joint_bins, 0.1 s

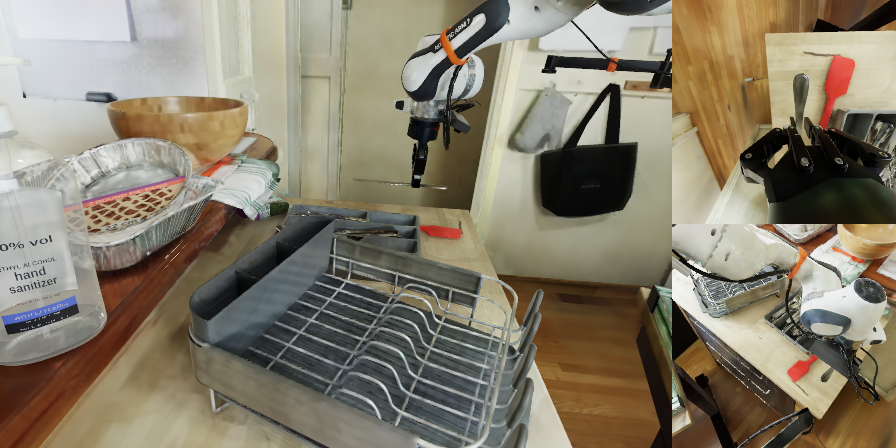R joints -32 46 -6 -81 7 129 -56, 590 -430 93, 2 1 -100, -27 96 0, 19. Camera 381 608 451, 35 -84 -43, -92 -40 3

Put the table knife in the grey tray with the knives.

128 127 128 127 128 129 128 1
